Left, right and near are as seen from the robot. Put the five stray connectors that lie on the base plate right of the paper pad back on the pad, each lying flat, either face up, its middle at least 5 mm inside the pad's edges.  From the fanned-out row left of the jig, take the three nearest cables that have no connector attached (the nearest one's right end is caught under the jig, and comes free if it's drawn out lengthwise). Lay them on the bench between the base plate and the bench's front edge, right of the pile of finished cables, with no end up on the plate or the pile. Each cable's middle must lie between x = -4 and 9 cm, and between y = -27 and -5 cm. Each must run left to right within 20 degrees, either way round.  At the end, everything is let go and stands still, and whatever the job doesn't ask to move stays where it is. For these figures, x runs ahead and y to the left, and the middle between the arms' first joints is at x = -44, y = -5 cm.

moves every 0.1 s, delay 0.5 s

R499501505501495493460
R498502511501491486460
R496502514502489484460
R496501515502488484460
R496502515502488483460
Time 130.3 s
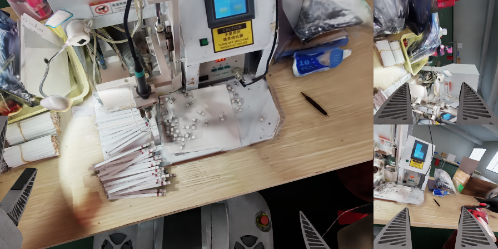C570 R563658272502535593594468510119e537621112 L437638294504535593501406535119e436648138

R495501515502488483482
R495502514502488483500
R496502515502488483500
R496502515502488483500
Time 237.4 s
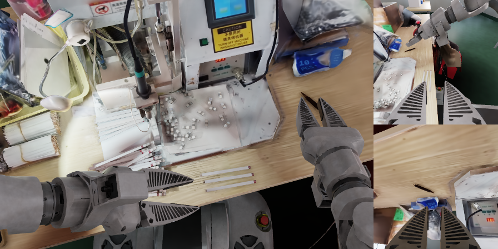C570 R565684330501556583400499502030e579657183 L502673279574565514518501402041e376614211

hold
hold
hold
hold
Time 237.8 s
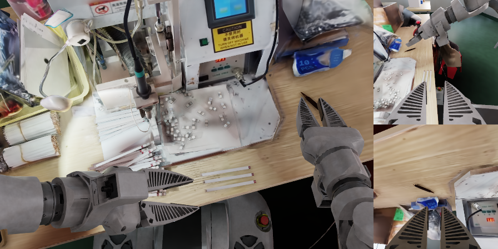C570 R565684330501556583400499502030e579657183 L502673279574565514518501402041e376614211

done
